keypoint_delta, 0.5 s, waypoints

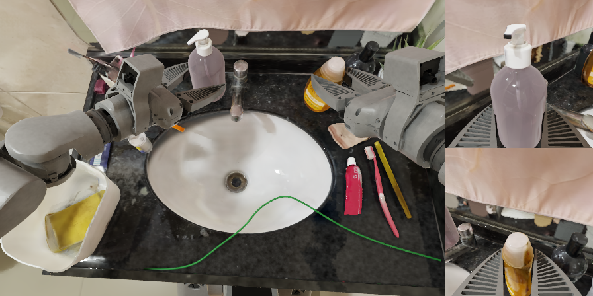R 188 435 294, -27 56 78, 94 0 33, 45. L -54 481 331, 61 46 65, 73 0 -68, 74. Camera 550, -4 94 33, 100 4 0

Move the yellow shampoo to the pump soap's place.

R512515500484500493517500505 L503514501512500491487499512
